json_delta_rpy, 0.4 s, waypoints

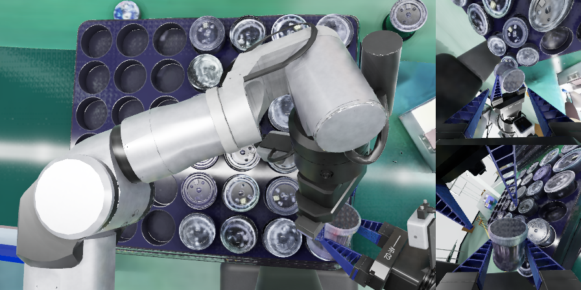R 207 -83 211, 46 83 -32, 44 -52 -73, 63. L 238 -81 270, -51 -9 -86, 73 -57 -38, 87. Camera 299 -1 901, 7 16 -98, 0 -99 -16

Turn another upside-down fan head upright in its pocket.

{"right": {"position": {"x": 0.5, "y": -1.2, "z": 0.3}, "rotation": {"roll": 20.3, "pitch": 42.5, "yaw": -8.9}, "grip": 0.49}, "left": {"position": {"x": 0.4, "y": 0.7, "z": -0.4}, "rotation": {"roll": -0.9, "pitch": -1.6, "yaw": 0.6}, "grip": 0.85}}
